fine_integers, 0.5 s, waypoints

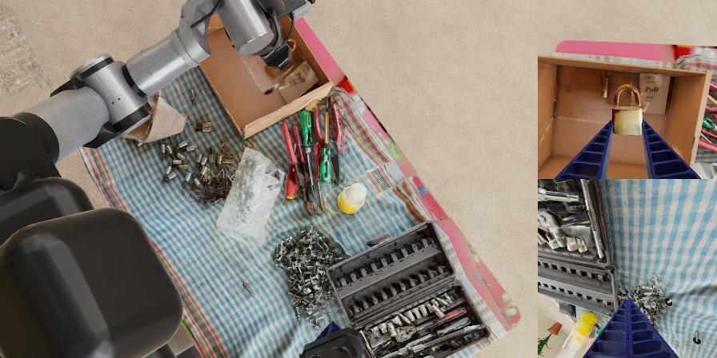R 303 -228 64, 36 22 -91, -93 12 -34, 3. L 501 309 121, 33 3 -94, 10 -99 1, 36. Camera 221 -117 1274, 11 17 -98, 85 -53 0
30253,-22770,6417,-18348,19995,-1191,277,50136,30862,12078,-30814,-1578,-5259,3614

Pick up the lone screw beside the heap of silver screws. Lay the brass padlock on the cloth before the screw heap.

30272,-22797,6483,-18319,20000,-1200,0,38507,16830,10927,-30950,7236,-5400,0
